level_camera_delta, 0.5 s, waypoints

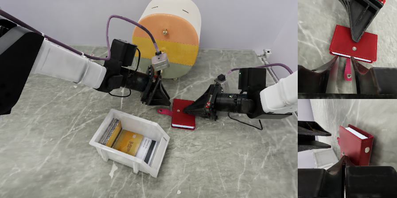R 138 470 377, -80 42 43, 45 89 -5, 0. L 72 448 397, 95 32 -1, 4 -15 -99, 20. Camera 501, 2 75 66, 100 -3 0

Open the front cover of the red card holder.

R538484492497503492500 L500490499449446498499
